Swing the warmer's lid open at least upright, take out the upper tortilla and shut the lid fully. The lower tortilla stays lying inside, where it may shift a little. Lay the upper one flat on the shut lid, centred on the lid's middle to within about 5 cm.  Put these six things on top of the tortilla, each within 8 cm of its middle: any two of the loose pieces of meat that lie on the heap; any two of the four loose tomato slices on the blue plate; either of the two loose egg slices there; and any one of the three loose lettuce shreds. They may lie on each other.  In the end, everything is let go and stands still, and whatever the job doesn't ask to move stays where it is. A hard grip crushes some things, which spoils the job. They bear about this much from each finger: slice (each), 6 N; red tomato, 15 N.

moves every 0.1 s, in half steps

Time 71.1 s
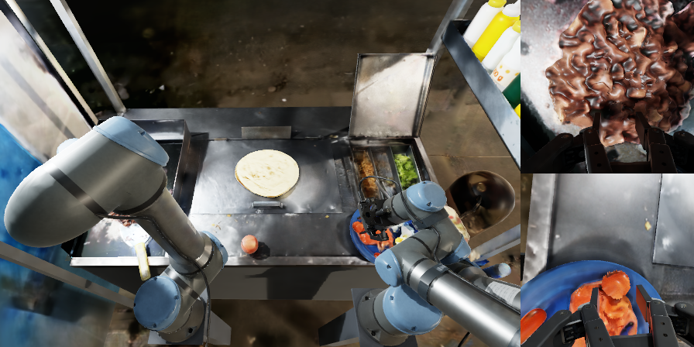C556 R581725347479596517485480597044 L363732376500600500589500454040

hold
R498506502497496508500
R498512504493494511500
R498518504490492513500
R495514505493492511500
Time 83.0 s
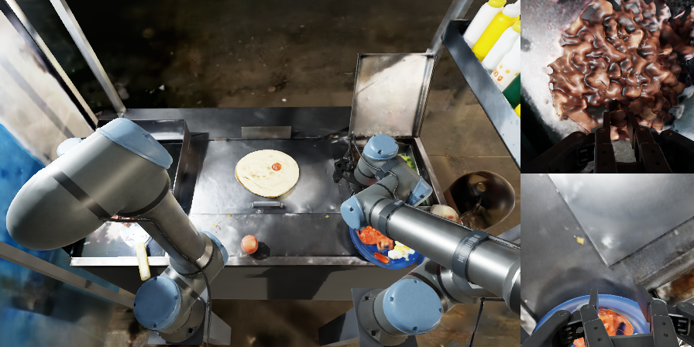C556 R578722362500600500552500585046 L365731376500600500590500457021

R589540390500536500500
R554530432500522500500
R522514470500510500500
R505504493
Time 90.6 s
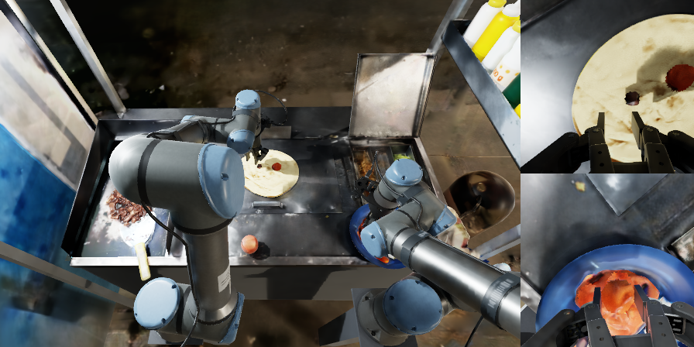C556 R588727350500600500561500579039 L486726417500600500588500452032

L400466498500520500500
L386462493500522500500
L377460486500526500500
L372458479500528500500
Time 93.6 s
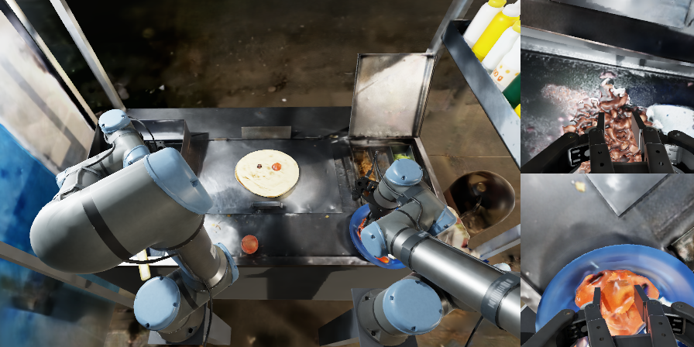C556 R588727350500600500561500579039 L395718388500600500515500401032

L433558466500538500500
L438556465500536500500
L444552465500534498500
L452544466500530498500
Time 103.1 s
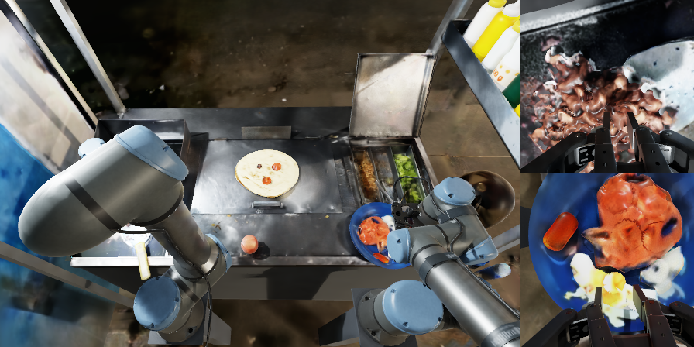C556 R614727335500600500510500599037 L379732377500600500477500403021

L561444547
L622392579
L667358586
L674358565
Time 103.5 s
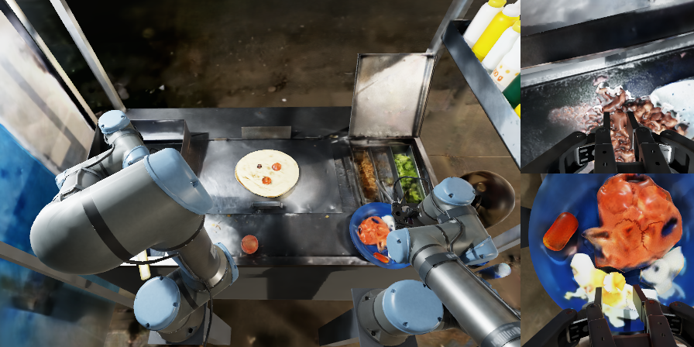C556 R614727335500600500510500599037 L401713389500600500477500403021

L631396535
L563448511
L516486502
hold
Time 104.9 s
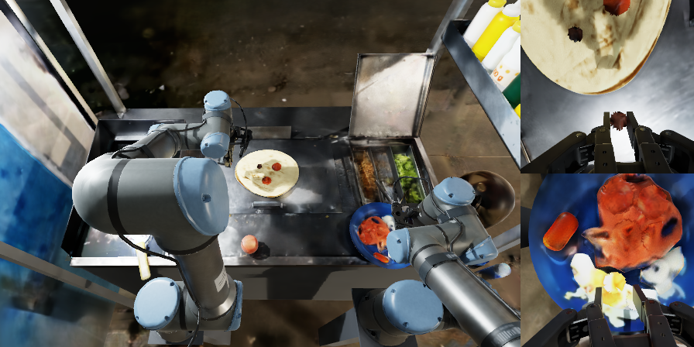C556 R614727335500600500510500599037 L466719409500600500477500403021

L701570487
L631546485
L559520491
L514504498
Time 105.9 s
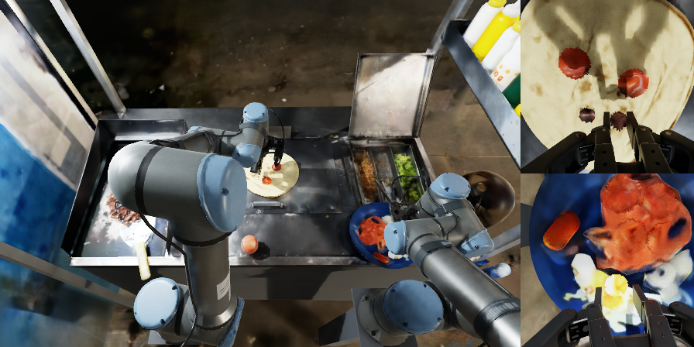C556 R614730335499600491508509599037 L493730407500600501477500403021

R500522504486496502500 L500522500
R500518500 L500522500
R500514500 L500520498
R500514498 L498518498
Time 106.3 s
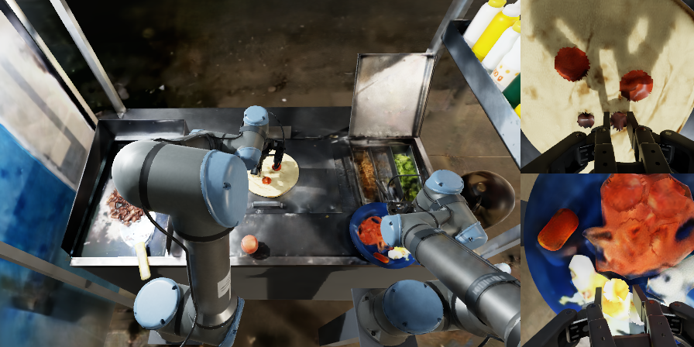C556 R614733335498599487506513599037 L493734407500600501477500403021

R500514500 L500518498
R500512500 L500514498
R500506500 L500510500
L500504498
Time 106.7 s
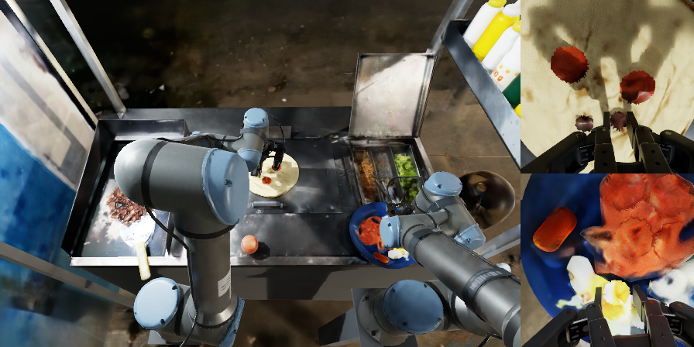C556 R614735335498599487506513599037 L493736407500600500477500403021

hold
R500500500500500500494 L500502498498500500511
R500500500500500500494 L500500500500500500511
R500500500500500500494 L500500500500500500511
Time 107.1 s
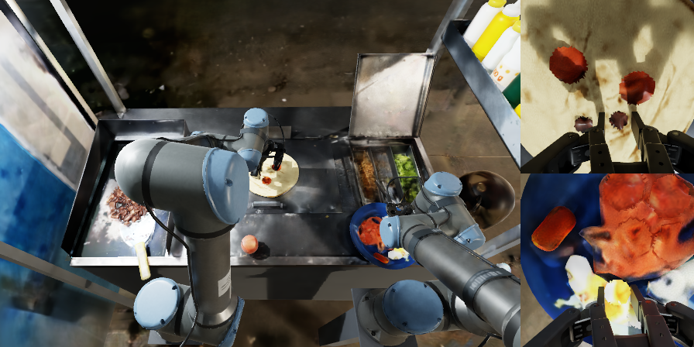C556 R614735335498599487506513599031 L493736407500600500477500403031

hold
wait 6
R500496500 L500492500
R500492500 L500484500
R500492502 L500482500
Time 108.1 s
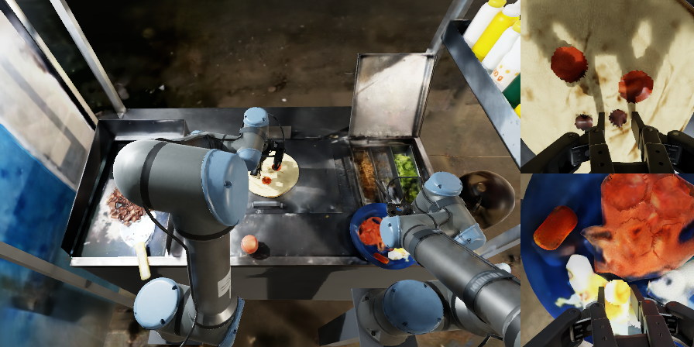C556 R614735335498599487506513599031 L493734407500600500477500403032

R500494504 L500486502
R500496504 L500490502
R500496504 L500490502
R500496504 L500492500
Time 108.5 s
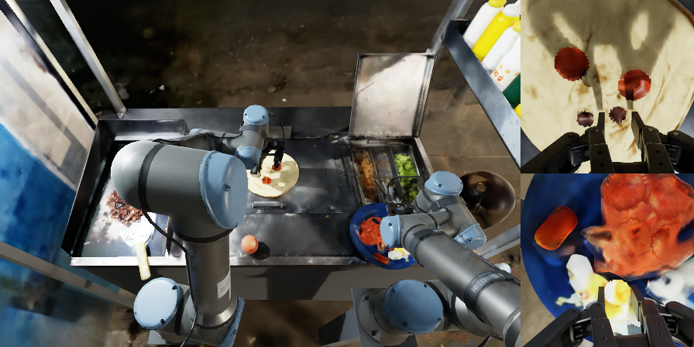C556 R614734335498599487506513599031 L493733407500600500477500403032

R500496504 L500492500
L500494500
L500494502
L500494502
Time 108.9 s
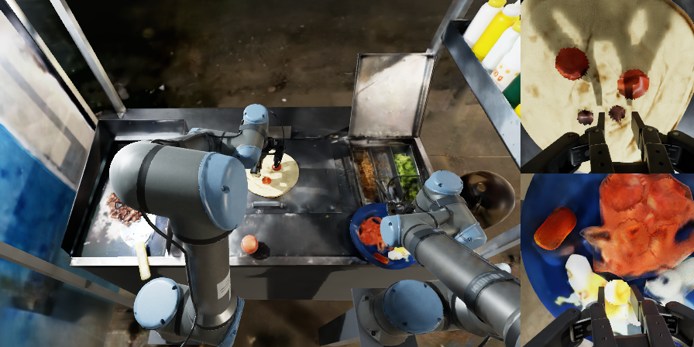C556 R614734335498599487506513599031 L493731407500600500477500403032

L500494502
R500498500 L500494500
L500494500
L500492500
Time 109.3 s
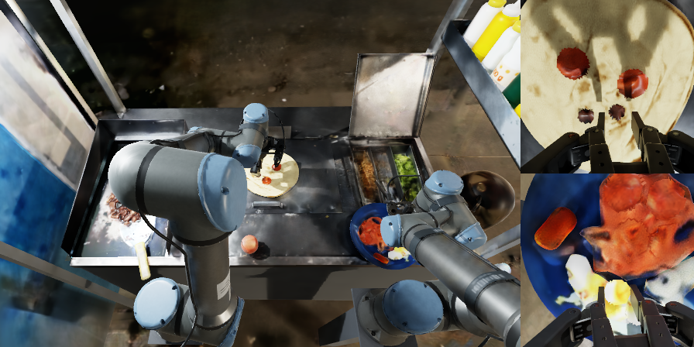C556 R614733335498599487506513599031 L493730407500600500477500403032

L500494502
R500498500 L500494502
L500494502
L500494500
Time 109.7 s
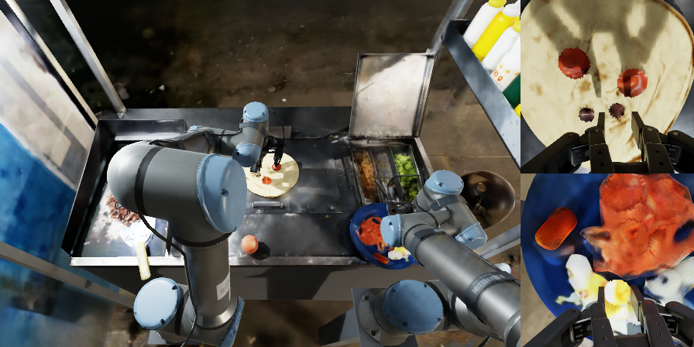C556 R614733335498599487506513599031 L493729407500600500477500403032

hold
hold
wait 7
R500488502
R500476504
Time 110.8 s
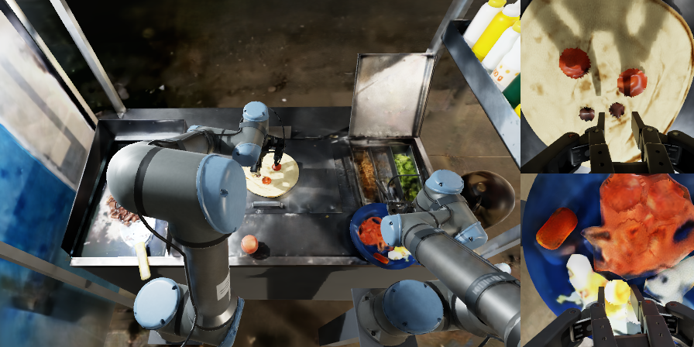C556 R614732335498599487506513599031 L493729407500600500477500403032

R502466504
R502468504
R502480502
R500492502
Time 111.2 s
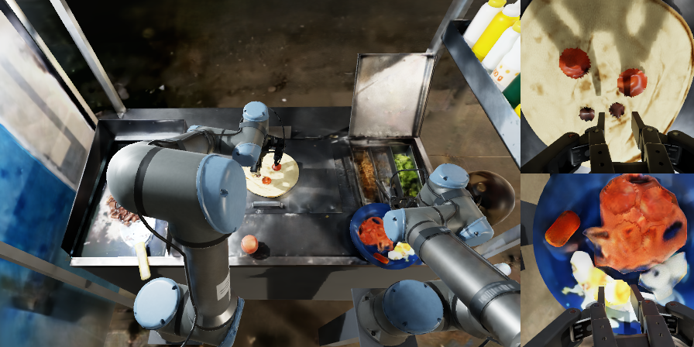C556 R614727336498599487506513599031 L493729407500600500477500403032

hold
hold
L474488499
L406458495
L325426478
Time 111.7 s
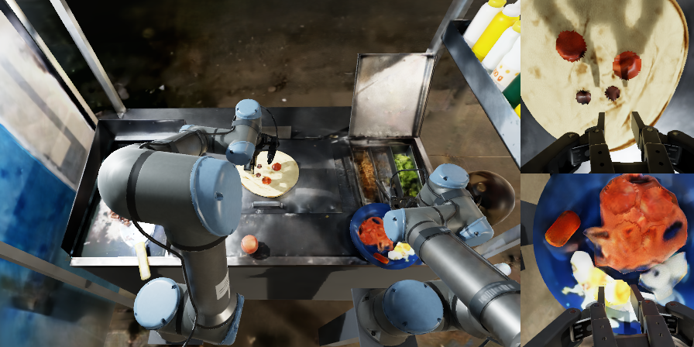C556 R614727336498599487506513599031 L488726407500600500477500403032

L274406451
L275412425
L312430418
L381458436
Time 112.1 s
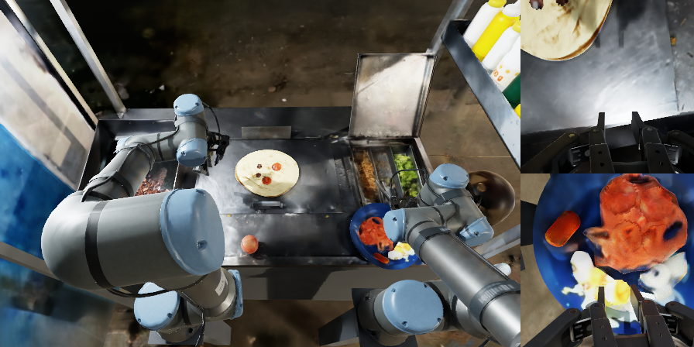C556 R614727336498599487506513599031 L446709394500600500477500403032

L447482468
L489498491
hold
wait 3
R492496515
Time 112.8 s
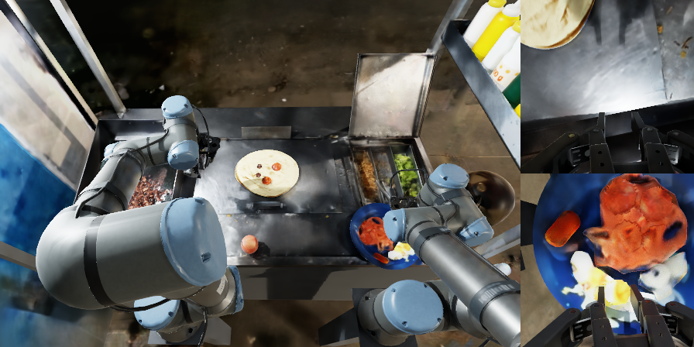C556 R614727336498599487506513599031 L442708392500600500477500403032

R471484559502500498500
R434470621504500496500
R385462678507500495500
R333466710509500495500
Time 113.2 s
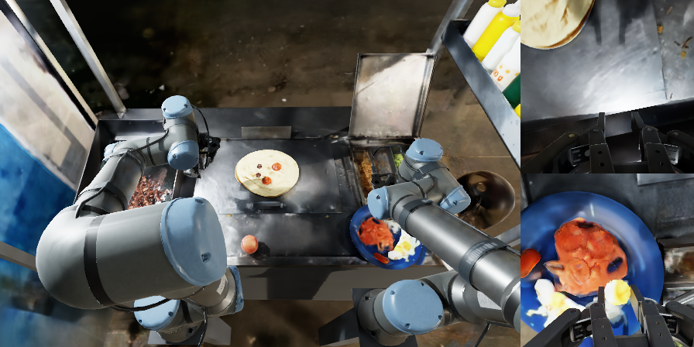C556 R599722360501600490507510599031 L442708392500600500477500403032

R277480718510500497500
R343494637506500499500
R317508620506500499500
R275520615506500501500
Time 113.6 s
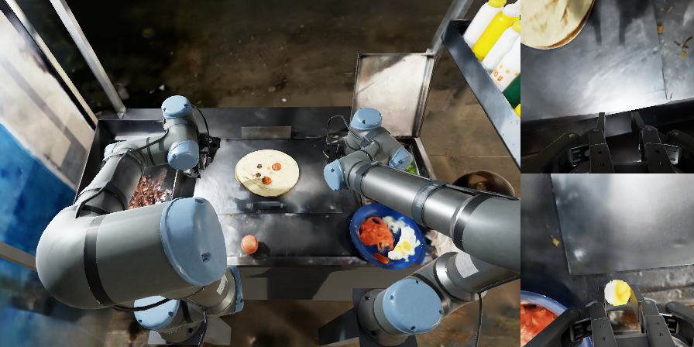C556 R572720385502600494507506600031 L442708392500600500477500403032

R299518597506498501500
R309528564504500500500
R303536546506500501500
R265546547506500503500
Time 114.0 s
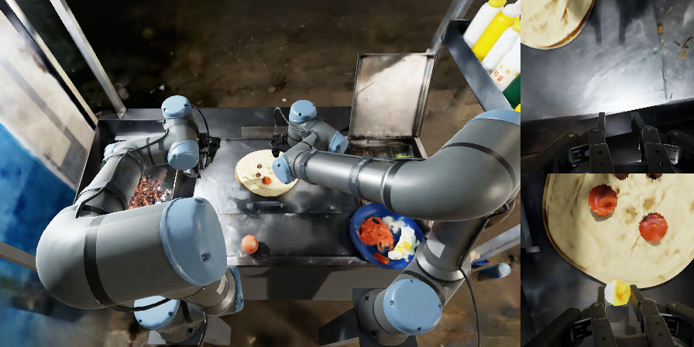C556 R525726402501600499506501600031 L442708392500600500477500403032

R355534519
R437516507
R486506500
hold
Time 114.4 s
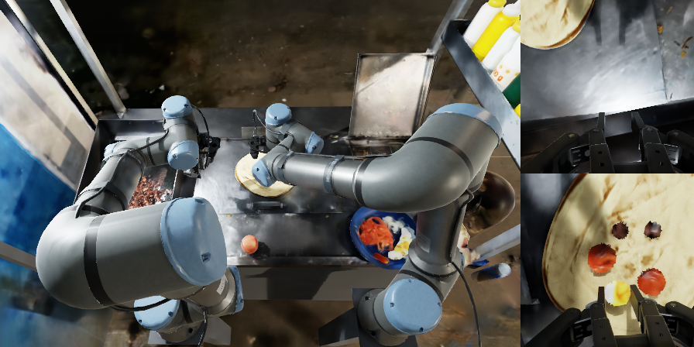C556 R511729404500600500506500600031 L442708392500600500477500403032

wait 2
R500512498
R500522498
R500528498
R500526500
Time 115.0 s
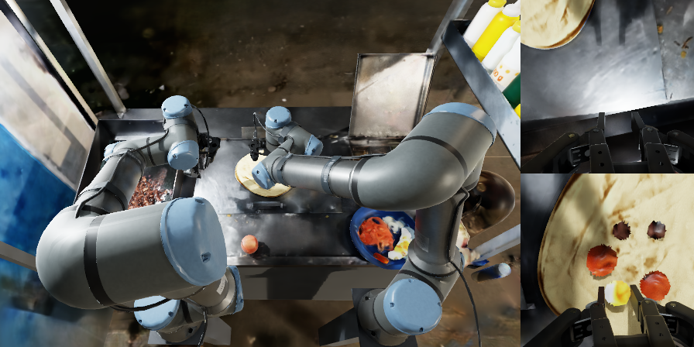C556 R511732404500600500506500600031 L442708392500600500477500403032

R500518500
R500516500
R502514498
R502514498
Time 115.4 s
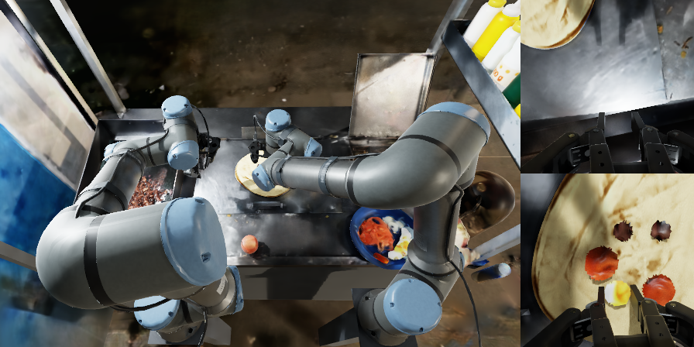C556 R511735404500600500506500600031 L442708392500600500477500403032

R500508498
hold
hold
R500502500500500500506
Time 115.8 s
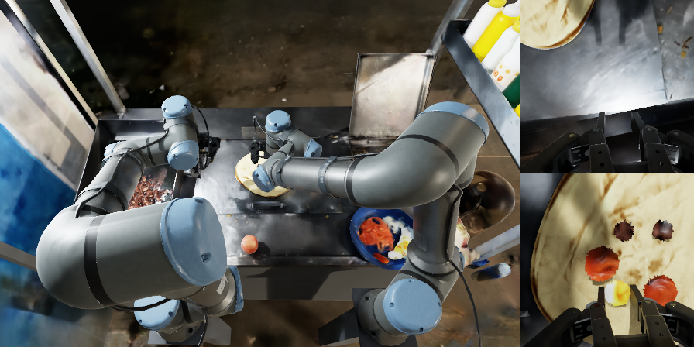C556 R511736404500600500506500600031 L442708392500600500477500403032

R500502500500500500506
R500500500500500500506
hold
hold
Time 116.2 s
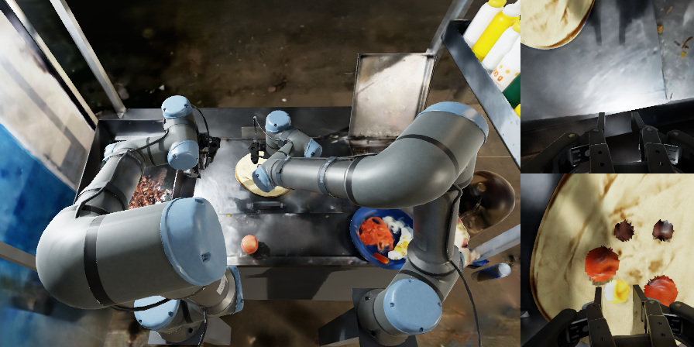C556 R511736404500600500506500600037 L442708392500600500477500403032

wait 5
R500492500
R500484500
R500472500
R498466502
R498464502
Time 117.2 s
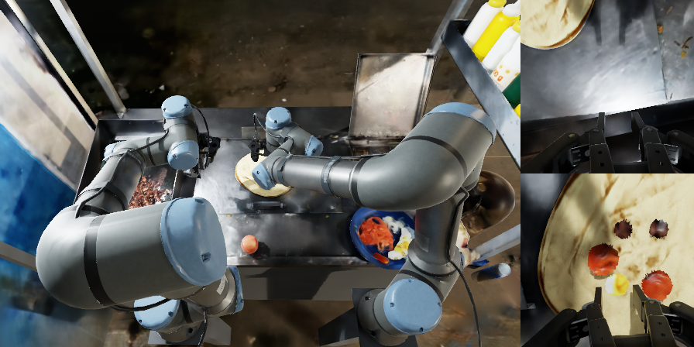C556 R512732404500600499506501600037 L442708392500600500477500403032

R498474502
R498486502
R498494502
R498496502
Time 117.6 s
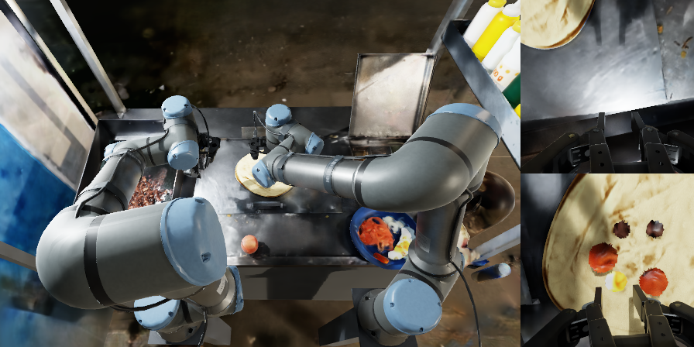C556 R512729404500600500506500600037 L442708392500600500477500403032

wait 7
R513502508
R547504528
R600506554
R656510575
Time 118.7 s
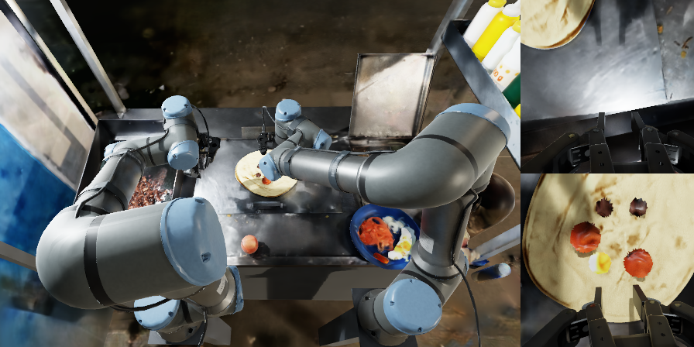C556 R523729410500600500506500600037 L442708392500600500477500403032

R704516582
R745520577
R775520562
R794520538
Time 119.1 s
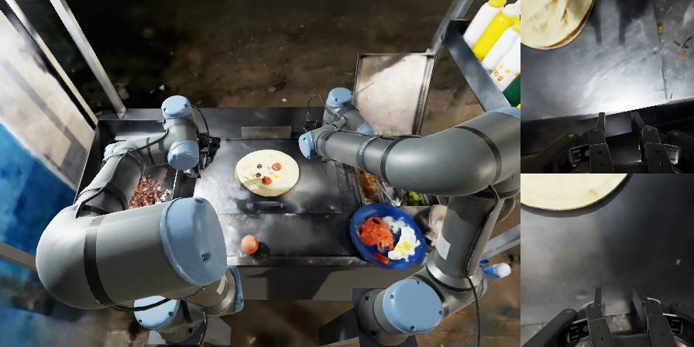C556 R567731424500600500506500600037 L442708392500600500477500403032

R799520513
R792520486
R774520464
R742520446
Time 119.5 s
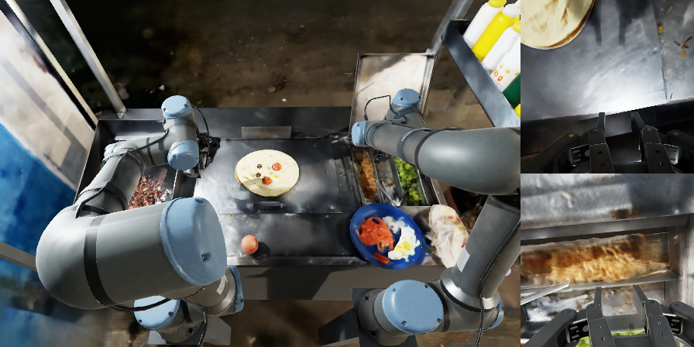C556 R619734422500600500506500600037 L442708392500600500477500403032

R700518439
R649514445
R593510461
R541508481
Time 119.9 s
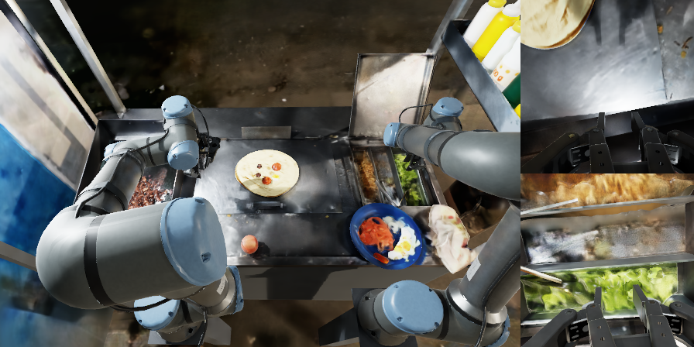C556 R644735414500600500506500600037 L442708392500600500477500403032

R511506491
R502506496
R500506496
R500506496
R502506496
R502504498
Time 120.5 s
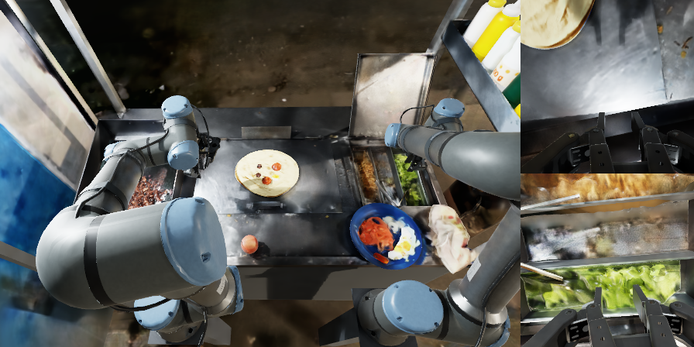C556 R645736413500600500506500600037 L442708392500600500477500403032

hold
hold
hold
R500512500
R500524500
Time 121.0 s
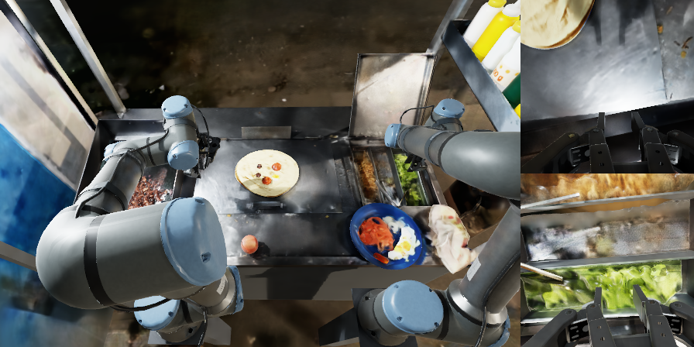C556 R645737413500600500506500600037 L442708392500600500477500403032

R498534498
R498534498
R498532498
R498532500
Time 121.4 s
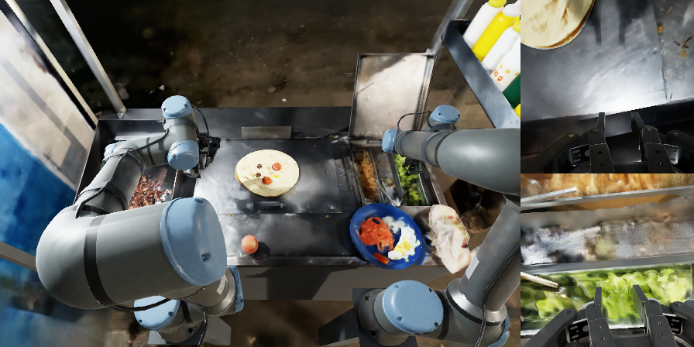C556 R645742413500600500506500600037 L442708392500600500477500403032

R498532500
R498530500
R498524500
R498518500
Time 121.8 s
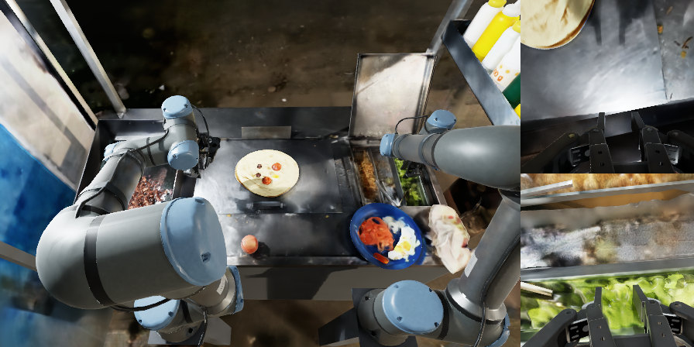C556 R645747412500600500506500600037 L442708392500600500477500403032

R498512500
R498508500
R498504500
hold
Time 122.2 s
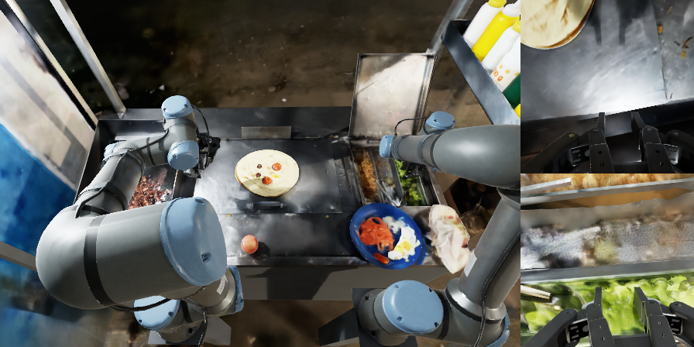C556 R645749412500600500506500600037 L442708392500600500477500403032

R498500500500500500486
R498500500500500500486
R498500500500500500486
R500500500500500500495
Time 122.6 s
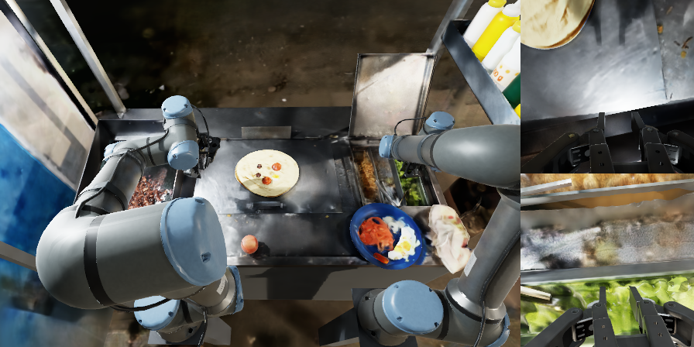C556 R645749412500600500506500600028 L442708392500600500477500403032

R500500500500500500495
R500500500500500500495
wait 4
R500496500
R500492500
R500480500
R500470502
R502462504
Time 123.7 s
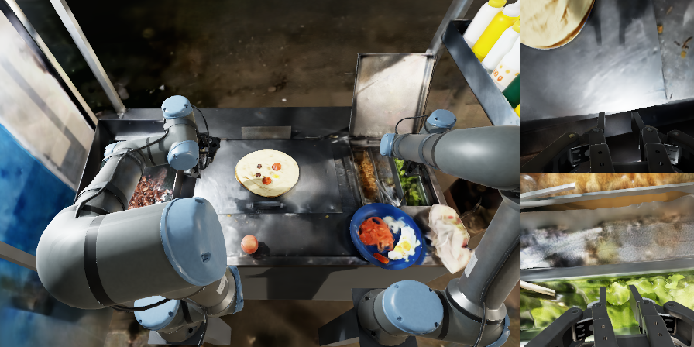C556 R644746412500600499506501600028 L442708392500600500477500403032

R502462504
R502472502
R500474502
R500472502
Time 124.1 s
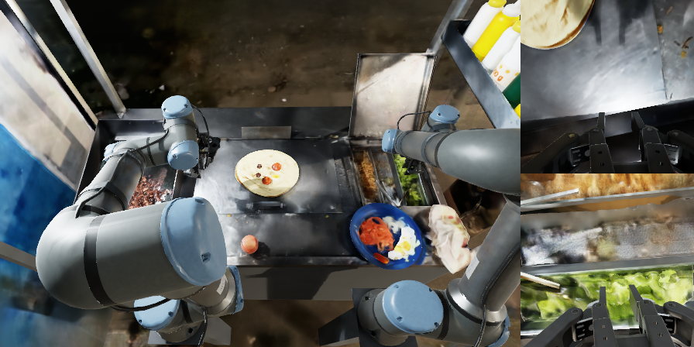C556 R645741412500600499506501600028 L442708392500600500477500403032

R500464502
R502462502
R502472502
R502484504
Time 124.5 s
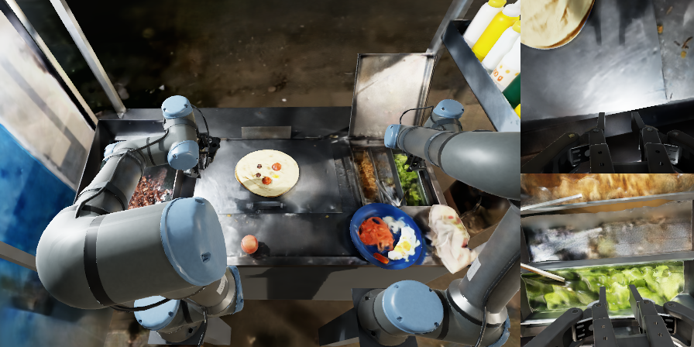C556 R645736412500600499506501600028 L442708392500600500477500403032

R500496502
R500496502
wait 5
R489500509
R454498529
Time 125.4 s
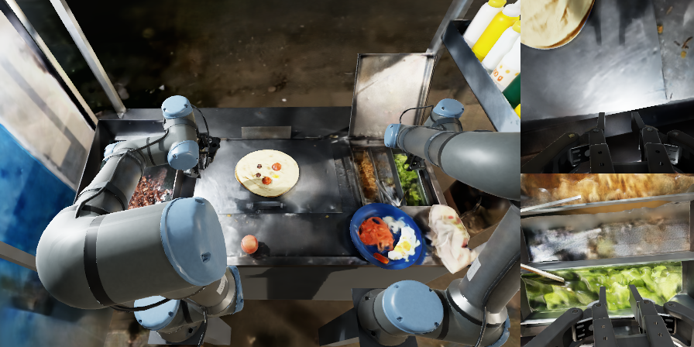C556 R643736413500600500506500600028 L442708392500600500477500403032

R403494557
R346494579
R297492587
R253492584
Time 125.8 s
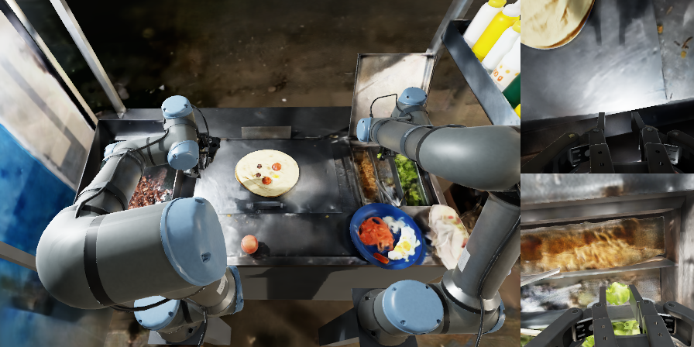C556 R614734427500600500506500600028 L442708392500600500477500403032

R218490570
R196490549
R186488520
R300494503
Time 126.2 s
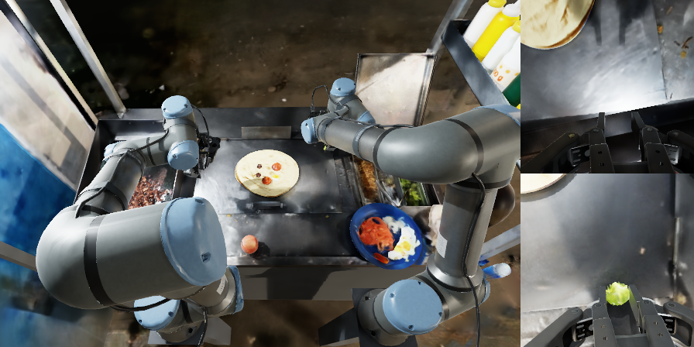C556 R560731435500600500506500600028 L442708392500600500477500403032

R304494485
R292494468
R230492446
R282494438
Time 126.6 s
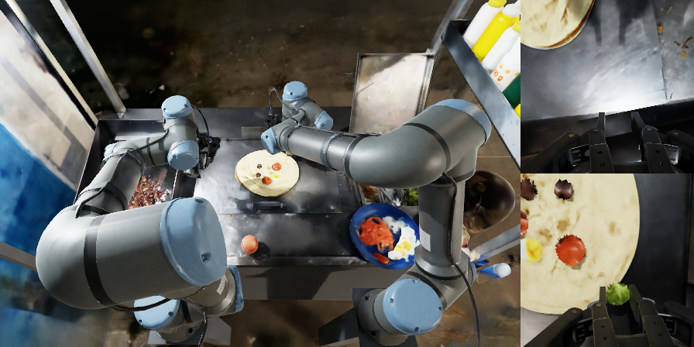C556 R521729428500600500506500600028 L442708392500600500477500403032

R333496444
R398498462
R456502483
R490504497
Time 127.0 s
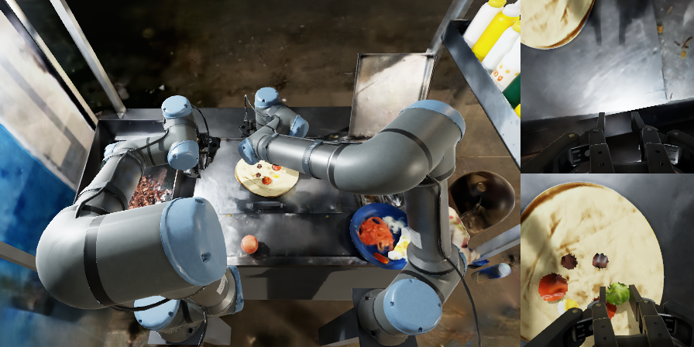C556 R503728422500600500506500600028 L442708392500600500477500403032

R500504500
R500504500
hold
hold
hold
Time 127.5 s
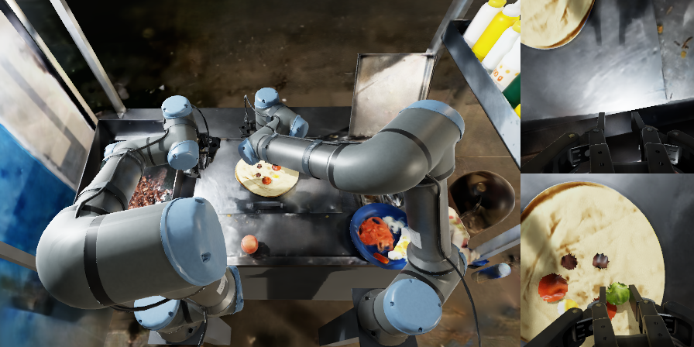C556 R503729422500600500506500600028 L442708392500600500477500403032

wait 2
R500512500
R500522500
R500528500
R502526498
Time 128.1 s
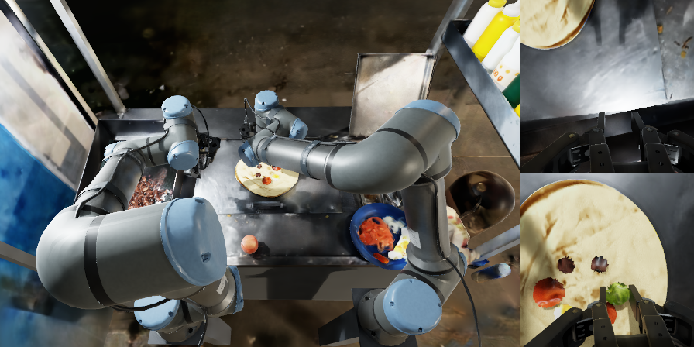C556 R503732422500600500506500600028 L442708392500600500477500403032

R502518498
R502516498
R502516498
R502516498
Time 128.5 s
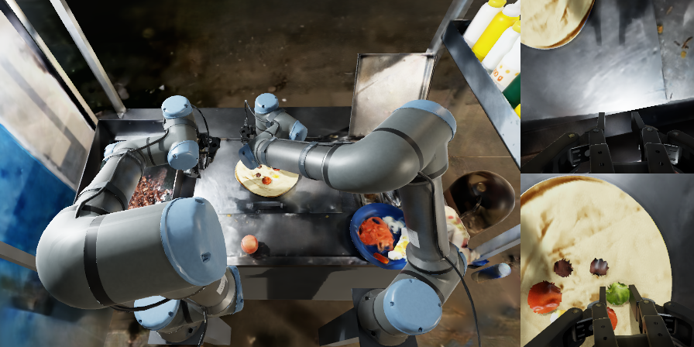C556 R503735422500600500506500600028 L442708392500600500477500403032

R502510498
R502504498
hold
R502502498500500500514
